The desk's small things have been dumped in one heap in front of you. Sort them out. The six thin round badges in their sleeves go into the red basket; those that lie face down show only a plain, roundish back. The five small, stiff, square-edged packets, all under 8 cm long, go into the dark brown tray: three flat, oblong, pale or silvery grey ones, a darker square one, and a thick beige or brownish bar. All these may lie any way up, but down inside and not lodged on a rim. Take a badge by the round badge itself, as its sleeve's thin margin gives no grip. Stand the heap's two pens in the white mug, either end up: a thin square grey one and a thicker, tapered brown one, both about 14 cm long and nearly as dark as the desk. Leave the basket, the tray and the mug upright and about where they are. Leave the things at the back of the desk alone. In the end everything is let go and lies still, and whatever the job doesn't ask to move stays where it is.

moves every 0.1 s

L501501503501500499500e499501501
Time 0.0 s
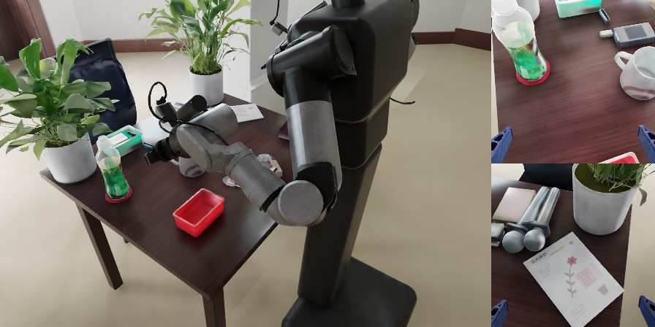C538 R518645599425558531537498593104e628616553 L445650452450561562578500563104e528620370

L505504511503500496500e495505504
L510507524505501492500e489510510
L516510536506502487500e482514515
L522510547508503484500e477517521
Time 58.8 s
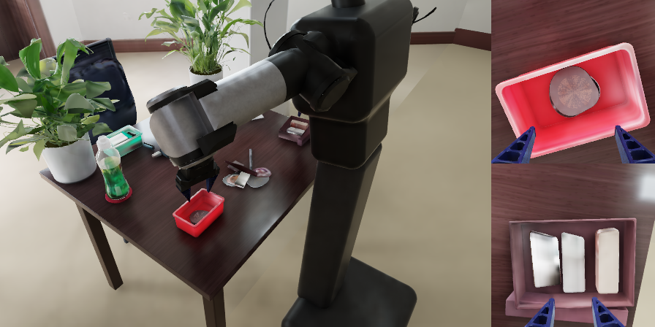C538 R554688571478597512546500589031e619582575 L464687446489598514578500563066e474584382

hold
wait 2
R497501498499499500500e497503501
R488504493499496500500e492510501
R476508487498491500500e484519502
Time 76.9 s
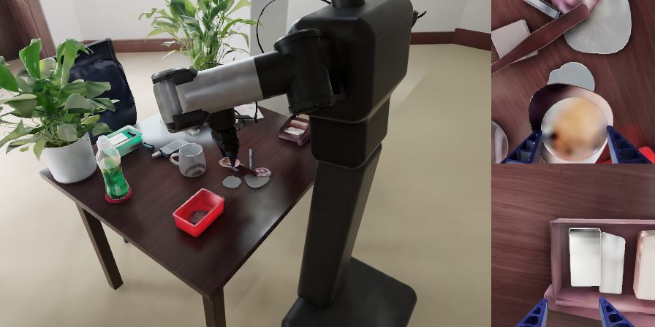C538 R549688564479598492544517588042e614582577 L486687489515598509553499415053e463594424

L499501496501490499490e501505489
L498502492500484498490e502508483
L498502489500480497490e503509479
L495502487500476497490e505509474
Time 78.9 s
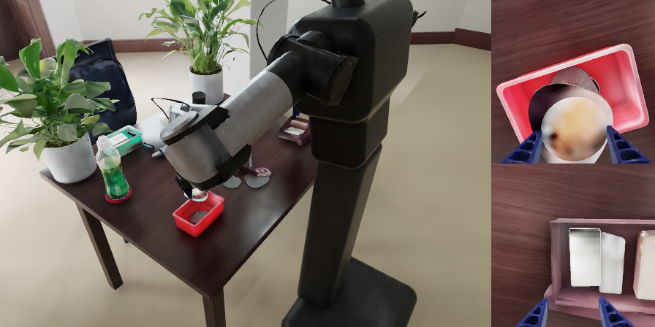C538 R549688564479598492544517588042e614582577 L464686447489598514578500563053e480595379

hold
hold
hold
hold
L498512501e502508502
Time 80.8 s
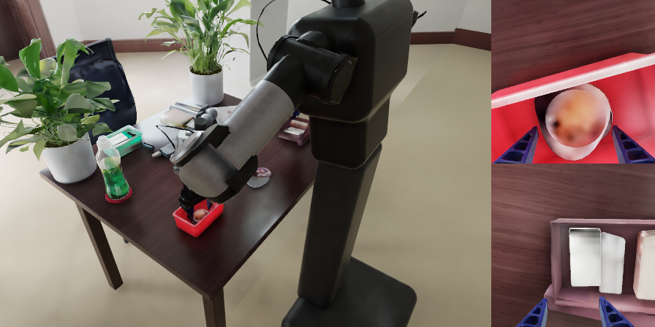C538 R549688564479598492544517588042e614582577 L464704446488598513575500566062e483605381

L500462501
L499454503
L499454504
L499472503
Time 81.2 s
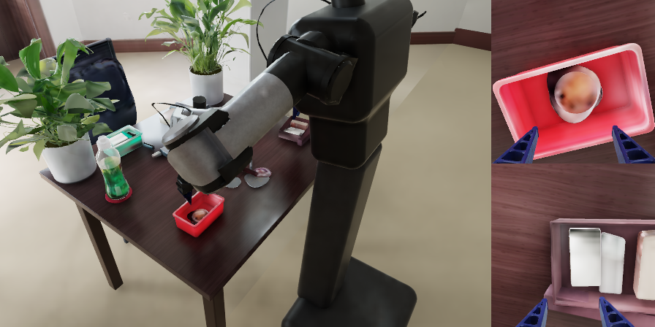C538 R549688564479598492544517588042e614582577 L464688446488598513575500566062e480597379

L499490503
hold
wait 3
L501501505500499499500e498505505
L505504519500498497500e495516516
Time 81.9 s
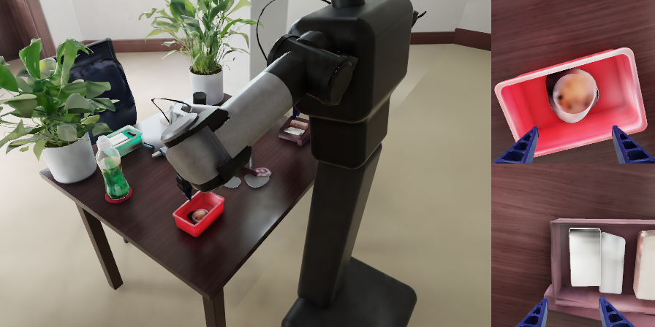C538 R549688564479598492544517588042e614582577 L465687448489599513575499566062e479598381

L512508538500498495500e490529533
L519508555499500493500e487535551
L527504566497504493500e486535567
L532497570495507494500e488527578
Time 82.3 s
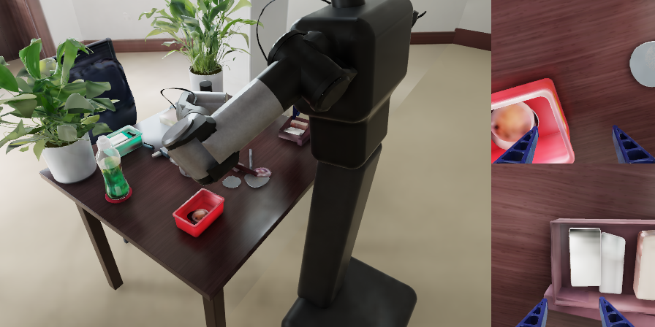C538 R549688564479598492544517588042e614582577 L474689471499599510576494565062e475610402

L536490566494510497500e492516582
L532486555493511500500e497506576
L526487540493510502500e501500562
L514491523496506502500e502497538
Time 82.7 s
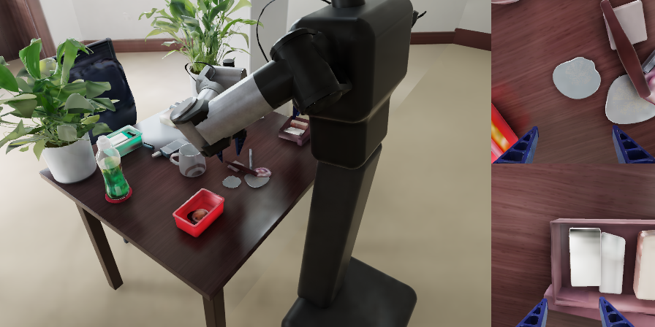C538 R549688564479598492544517588042e614582577 L487684491501600502584499554062e473613429

L505496509498503501500e501498515
L500500500
hold
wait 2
L499509501501499501500e502504497
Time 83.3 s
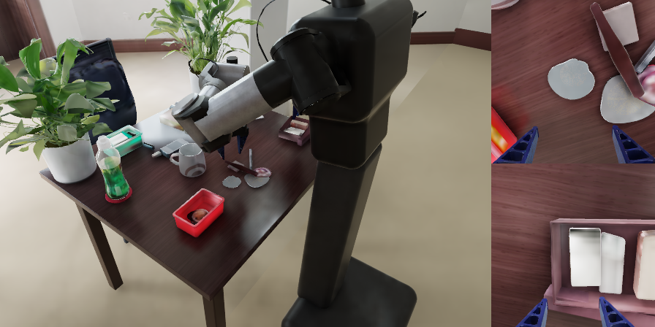C538 R549688564479598492544517588042e614582577 L487684493500600501585500553062e474614431

L497529503504498503500e507511491
L498551502507498504500e513519483
L501561497508499505500e516523478
L504555493508501505500e516521479
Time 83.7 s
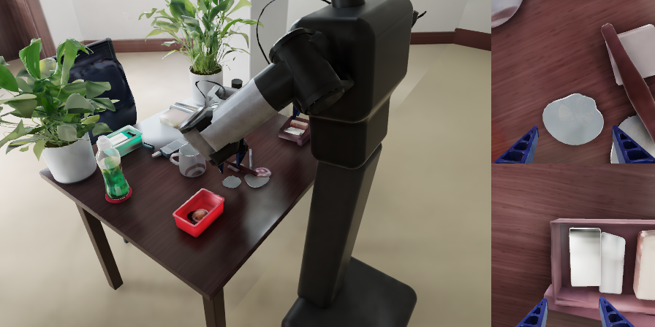C538 R549688564479598492544517588042e614582577 L486703494492599512584500554062e478620426

L506536493505502503500e512514485
L504516495e505506493
L501504499
hold
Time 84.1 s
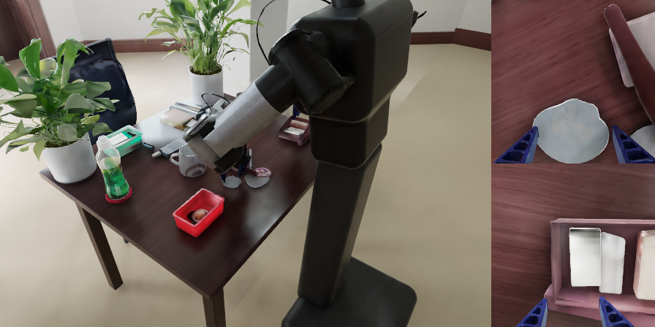C538 R549688564479598492544517588042e614582577 L487709493490598515585500553062e481623423

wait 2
L500503500500500500494
L500505499500500500494
L500505499
L501505499
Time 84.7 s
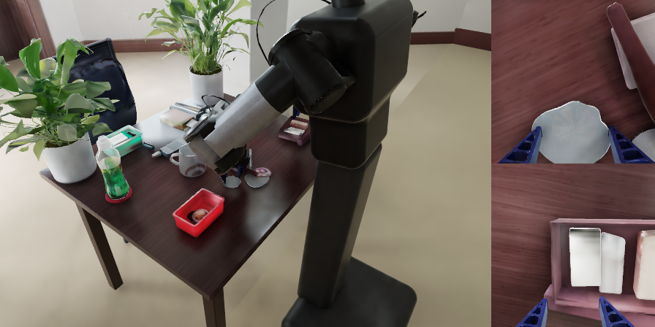C538 R549688564479598492544517588042e614582577 L487710493490598515585500553056e481623423

L501504499
L501502499
hold
hold
hold
L500501499
L500502499
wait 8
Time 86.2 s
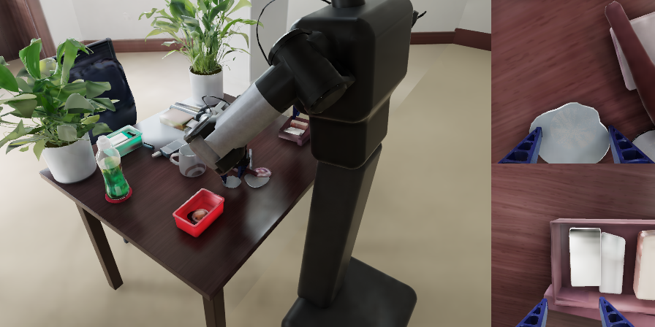C538 R549688564479598492544517588042e614582577 L487711493490598515585500553056e481623423

L500501499500500499466
L500501499500500499466
L499501498499499500479
L499501498499499500482
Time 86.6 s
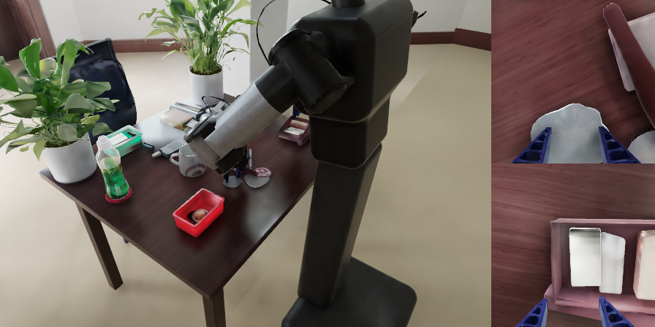C538 R549688564479598492544517588042e614582577 L487711493491598516585500553040e481623423

L499501498499499500482
L499501498500500500482
L499477498
L500453498
L497450501
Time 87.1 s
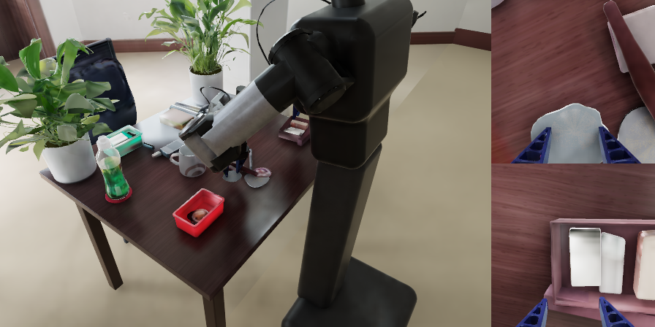C538 R549688564479598492544517588042e614582577 L487701491491599514585500553040e478620421

L495462497
L494468491
L494467493
L495480497
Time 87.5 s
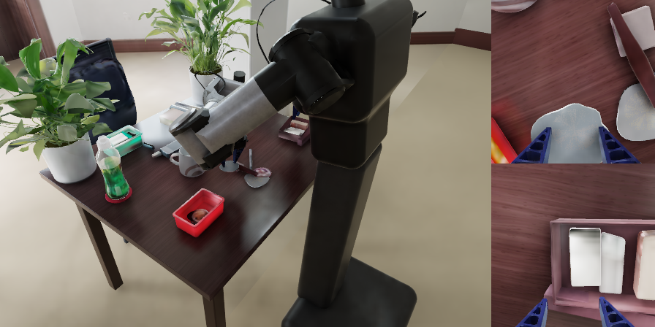C538 R549688564479598492544517588042e614582577 L485689488491599515585500553040e474615418

L498492501
L500497501
L500498501
L499498501
L499498502
L499498501
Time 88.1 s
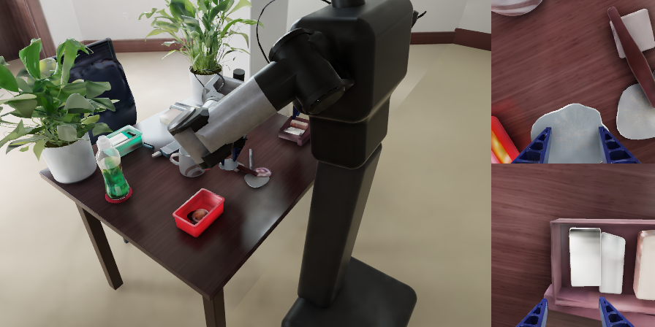C538 R549688564479598492544517588042e614582577 L485687488491598515585500553040e474614417

L500499501
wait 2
L497501495500499499490e499499495
L487504481500496498490e498494478
L475507461500493498490e498487458
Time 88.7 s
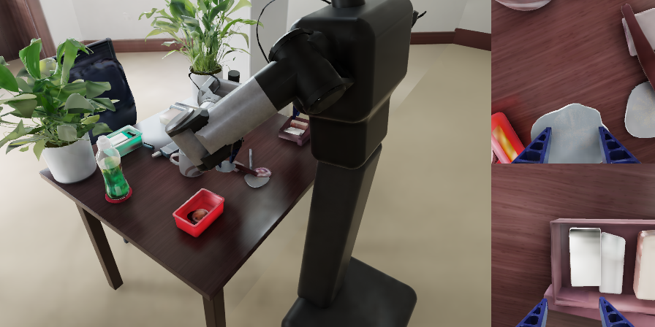C538 R549688564479598492544517588042e614582577 L481688483492598515583498556040e473612411

L467507445500492498490e500478443
L465503435500492499490e504470438
L466498434499492501490e507463442
L472494440499495502490e508461453
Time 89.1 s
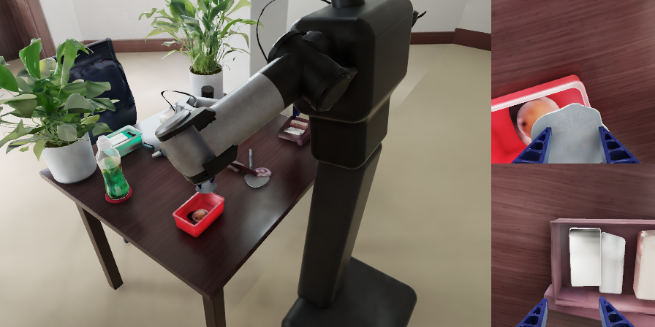C538 R549688564479598492544517588042e614582577 L467688458490598514576498564040e474600389

L480492453499497502490e508465465
L489494470e505477480
L497498488e502491492
L500500497
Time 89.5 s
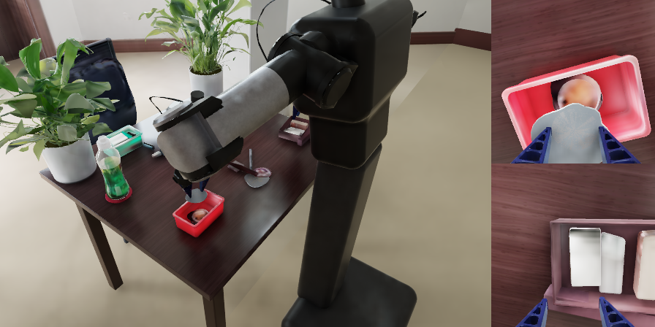C538 R549688564479598492544517588042e614582577 L462686448488598513575500566040e476592381

hold
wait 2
L500512500e501508502
L498537501e504524507
L500558498499501500490e508535511
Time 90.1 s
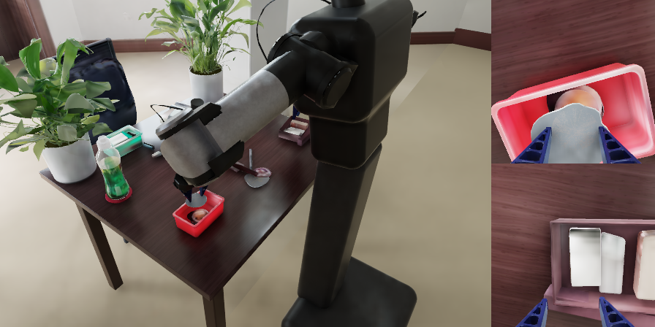C538 R549688564479598492544517588042e614582577 L461695449488598515576500565040e477596383

L504551495e508529509
L503525494e504513504
L500506497
hold
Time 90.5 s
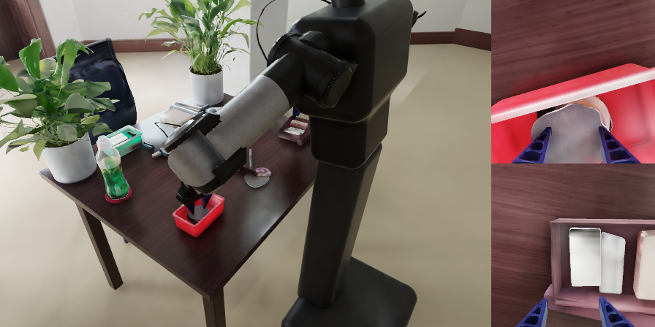C538 R549688564479598492544517588042e614582577 L462704448488598514576500565040e479602385

hold
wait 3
L500500499500501500514
L500500499500501500509
L500498499500500499506
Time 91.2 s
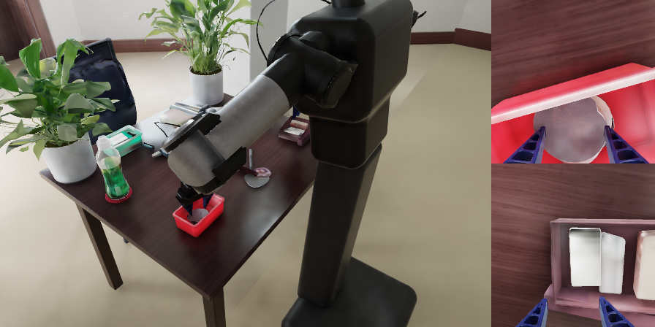C538 R549688564479598492544517588042e614582577 L462704448488598513576500565049e479602384

L501497500
L499480501
L498464502
L496456504
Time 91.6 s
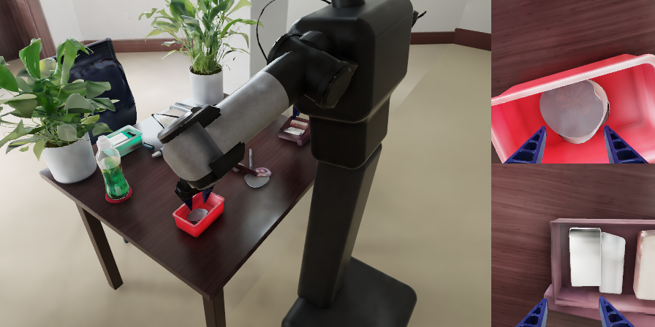C538 R549688564479598492544517588042e614582577 L463695447490599512576500565049e477597383

L499456504
L499473504
L498490504
L500499502
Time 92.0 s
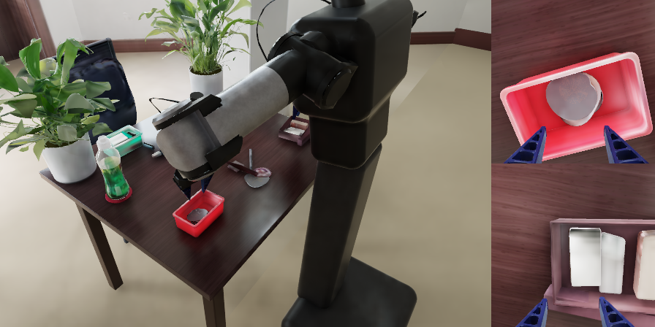C538 R549688564479598492544517588042e614582577 L462687447489599513576500565049e476590381

L500499502
L499499502
L499499502
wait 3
L500501505500499500500e499503503
L500504516501495499500e497512511
L501508531502491497500e494523522
L504509546502488495500e491531536
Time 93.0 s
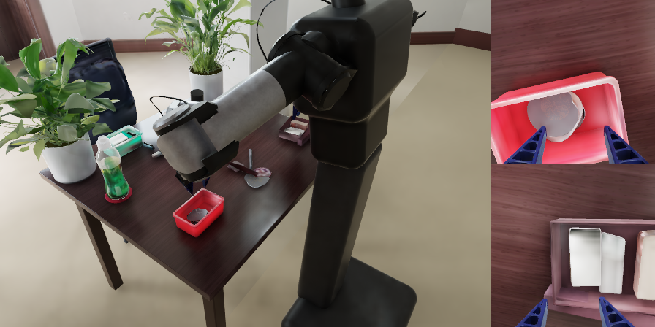C538 R549688564479598492544517588042e614582577 L463689457491599514570496572049e474597389

L511508559501486494500e490534551
L518505569499486494500e491532564
L525501573498489494500e494526574
L531495572496491495500e499517578
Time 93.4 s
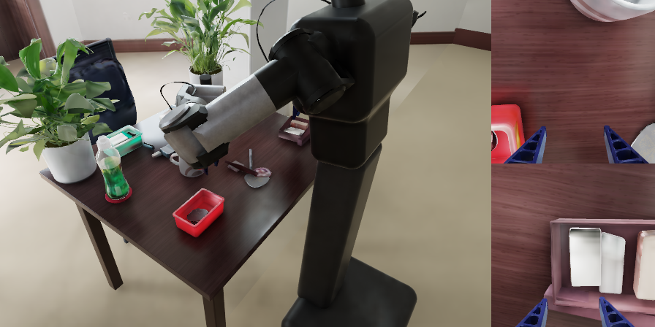C538 R549688564479598492544517588042e614582577 L472690485498599512555491583049e471609415

L535490565494492497500e504509578
L535487556494495500500e509501572
L531487543494497502500e512496560
L525489530495498502500e512495545
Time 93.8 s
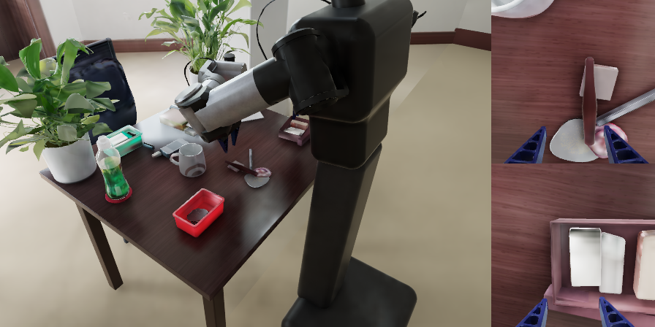C538 R549688564479598492544517588042e614582577 L487685507498600504548497587049e474611441

L514493517497498502500e508496527
L504497505e503498510
hold
hold
